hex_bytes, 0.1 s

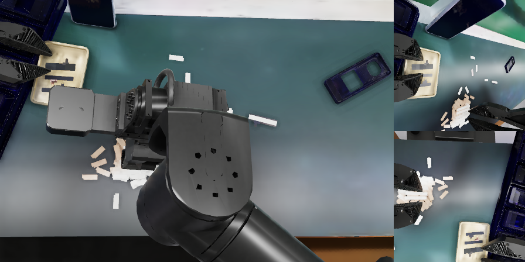R -57 794 125, -28 96 2, 5 -1 100, 17. L -185 808 252, 76 65 -4, -5 0 -100, 21. Camera 850, 5 98 18, 100 -5 0

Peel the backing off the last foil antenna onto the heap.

800800800800800800CE17F78017FB800800800C2D
